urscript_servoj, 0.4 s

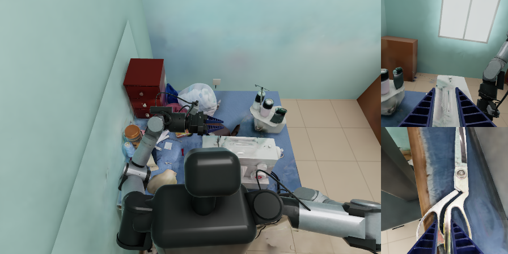R joints 73 -90 -17 -128 48 -24 -24, 105 -302 16, 19 58 -79, 96 -28 3, 19. L joints -54 24 -12 -97 109 64 128, 365 -118 394, -11 -99 5, -98 11 16, 31. Camera -159 40 1179, 55 -2 -83, -6 -100 -1
servoj([1.2815, -1.5674, -0.3023, -2.2307, 0.8358, -0.4210, -0.4197]) # right
rq_move(207) # right
servoj([-0.9370, 0.4220, -0.2047, -1.6845, 1.9031, 1.1211, 2.2274]) # left
rq_move(179) # left

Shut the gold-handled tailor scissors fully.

servoj([1.3339, -1.5185, -0.2768, -2.2817, 0.8517, -0.3543, -0.4170]) # right
rq_move(170) # right
rq_move(176) # left
